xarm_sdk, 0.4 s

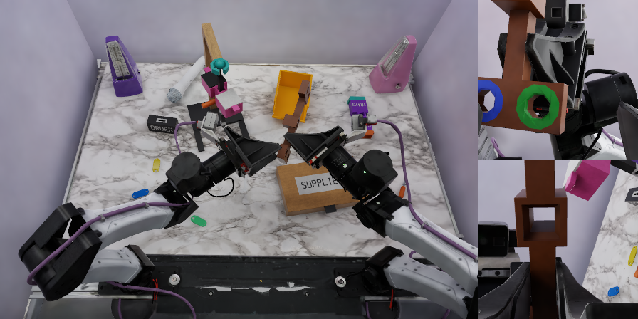R 265 -70 280, 77 63 10, 33 -25 -91, 14. L 223 -19 286, 54 -82 20, -31 2 95, 83. Camera -175 60 936, 50 -1 -87, 0 -100 1
right.set_servo_cartesian([264.5, -69.5, 279.6, -83.5, -23.5, -53.5])
right.set_gripper_position(140)
left.set_servo_cartesian([223.1, -19.2, 286.0, 78.3, -13.9, 36.4])
left.set_gripper_position(843)

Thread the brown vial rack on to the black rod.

right.set_servo_cartesian([278.6, -83.8, 332.8, -76.0, -15.8, -61.7])
right.set_gripper_position(0)
left.set_servo_cartesian([237.1, -12.3, 314.5, 73.2, -11.3, 42.6])
left.set_gripper_position(850)
